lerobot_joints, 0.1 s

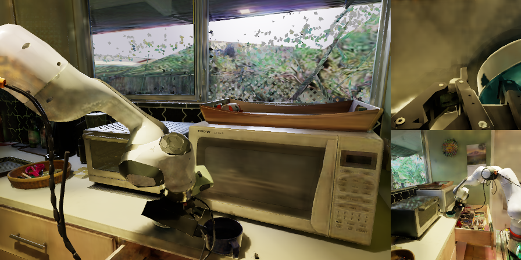R joints -26 24 1 -111 52 146 -73, 643 -236 19, 45 26 -85, -15 96 22, 32. Camera 52 -625 438, 85 49 -19, 50 -87 -1
{"j1.pos": -25.7, "j2.pos": 24.3, "j3.pos": 0.6, "j4.pos": -111.3, "j5.pos": 51.8, "j6.pos": 146.0, "j7.pos": -72.8, "grip.pos": 37}

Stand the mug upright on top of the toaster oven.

{"j1.pos": -25.5, "j2.pos": 23.3, "j3.pos": 0.6, "j4.pos": -111.7, "j5.pos": 52.1, "j6.pos": 146.4, "j7.pos": -72.4, "grip.pos": 36}
